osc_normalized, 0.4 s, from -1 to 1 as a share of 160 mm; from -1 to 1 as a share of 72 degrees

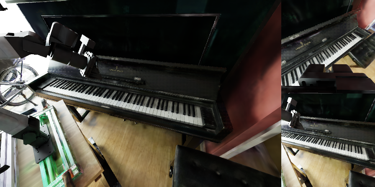R 362 -46 249, 73 -9 -68, -12 -99 1, 0. Camera 229 -495 537, 48 54 -69, 72 -69 -4

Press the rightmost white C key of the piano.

[0.402, -0.567, -0.282, 0.006, 0.013, -0.131, 1.00]
